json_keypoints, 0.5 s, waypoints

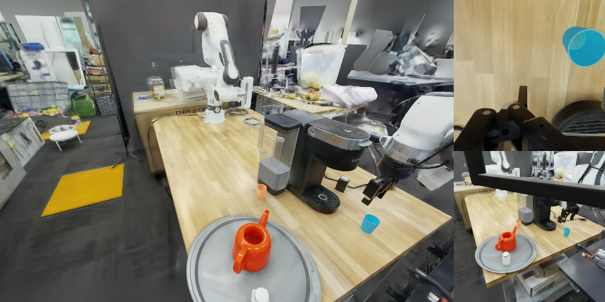R 377 44 97, 6 4 -100, 0 100 4, 72. Camera 204 675 531, 77 -40 -50, -45 -89 1
{"arm": {"points": [369.5, 40.0, 217.0, 377.1, -1.4, 95.7, 377.3, 90.1, 99.0]}}

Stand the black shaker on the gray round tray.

{"arm": {"points": [463.8, -44.1, 232.3, 498.0, -81.8, 114.5, 473.8, 5.9, 114.5]}}
